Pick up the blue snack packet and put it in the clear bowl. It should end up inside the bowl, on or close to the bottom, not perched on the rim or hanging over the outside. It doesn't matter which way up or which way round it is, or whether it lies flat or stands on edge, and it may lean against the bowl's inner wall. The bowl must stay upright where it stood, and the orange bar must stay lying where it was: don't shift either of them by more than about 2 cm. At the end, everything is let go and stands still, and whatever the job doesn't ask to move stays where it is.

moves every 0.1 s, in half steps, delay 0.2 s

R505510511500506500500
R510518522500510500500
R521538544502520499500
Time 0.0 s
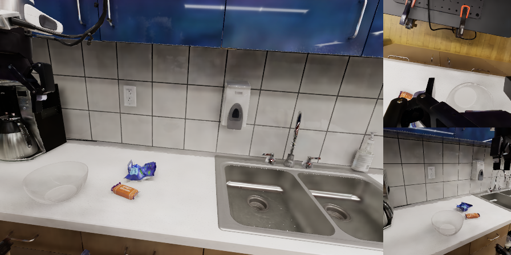C518 R408527349495599490401494490087e414444236

R531554563501530497500
R543576586501540497500
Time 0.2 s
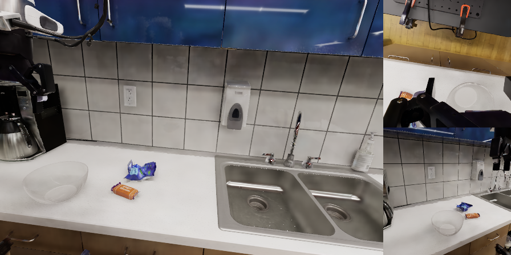C518 R408528350495599491401494492087e414443238

R551590603498548497500
R558606620498556497500
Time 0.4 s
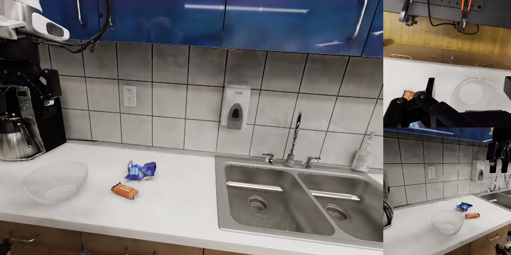C518 R411532355495600493400495500087e413441242

R562614634498562497500
R564618644498566497500
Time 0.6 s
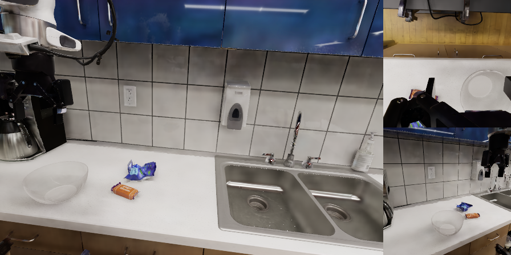C518 R415539362495600495401496512087e412437251

R565620651498566497500
R566622655496566498500
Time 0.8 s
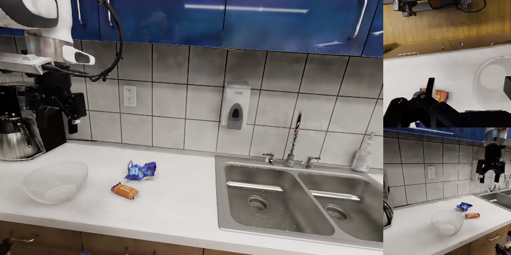C518 R419547370495600496404497527087e412434263

R565622658496566498500
R566620662498568497500
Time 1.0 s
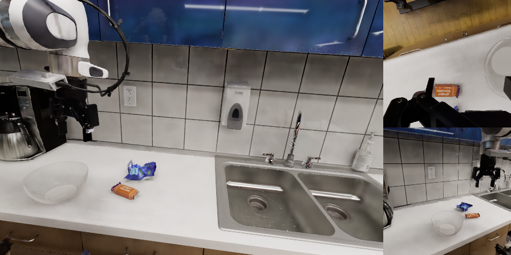C518 R424555380496600497409497542087e413432278

R568616666498568497500
R570610669500568496500
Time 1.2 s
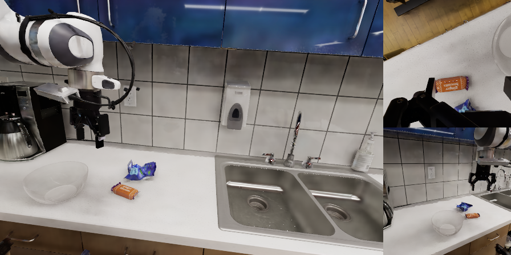C518 R428563389496600498417498556087e415433292

R575604673500566496500
R579596675501566494500
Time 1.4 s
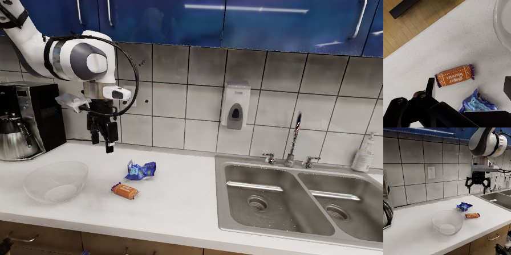C518 R433571400497600498427499569087e417437306

R580590677501566494500
R574580668502560496500
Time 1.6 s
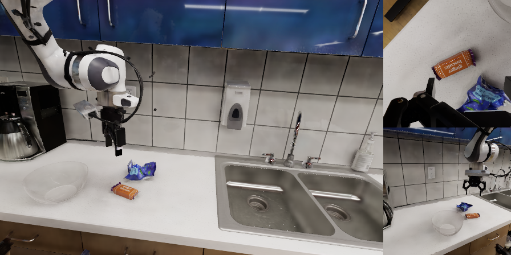C518 R438577410498600498439500579087e420442318

R568572658502556496500
R555560634501542497500
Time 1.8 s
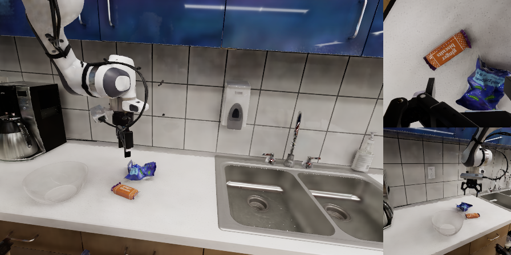C518 R443583421499600500452500588087e422449328

R543548612499530498500
R528532584497518499500
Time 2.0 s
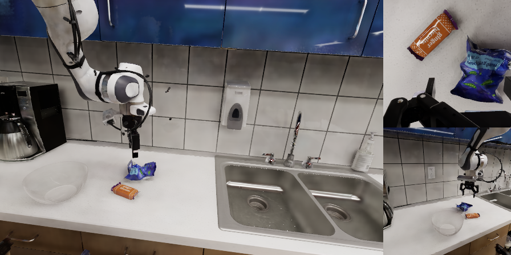C518 R448588431500600501462499593087e423456335

R519520564497512502500
R510510541497508502500
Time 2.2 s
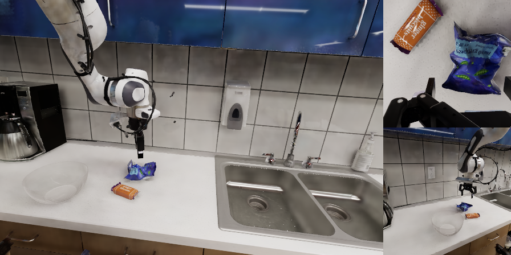C518 R451591437501600501467499594087e424461340

R506502527497506502500
R502500515497506502500
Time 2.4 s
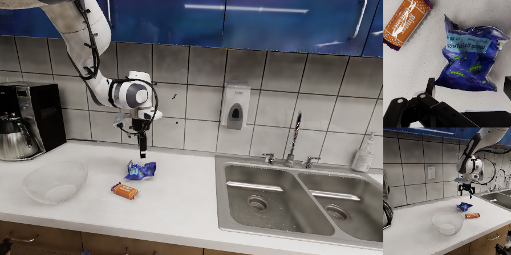C518 R452593441501600501468499595087e424464343

R501498509497506502500
R502498506497506502500
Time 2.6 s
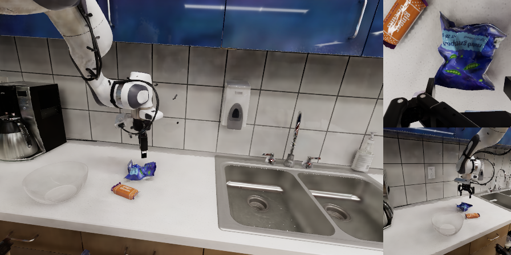C518 R452593442501600501468499595087e425465344

R502498506
R502498506
